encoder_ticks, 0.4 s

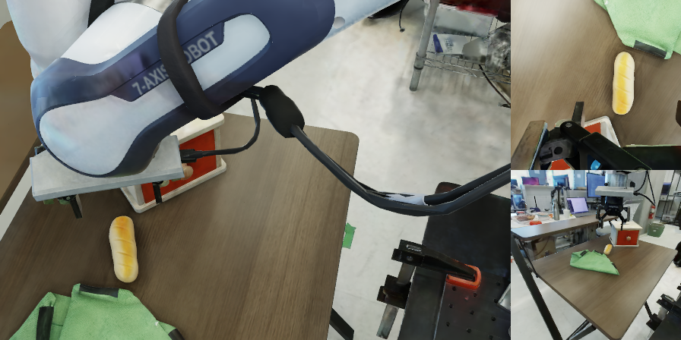R joints 3 38 -3 -95 1 133 54, 683 7 120, 0 0 -100, 81 59 0, 88. Camera 360 364 732, 25 -59 -77, -92 -39 0
2083,2477,2013,968,2060,3562,2663,88

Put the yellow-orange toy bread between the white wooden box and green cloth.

done
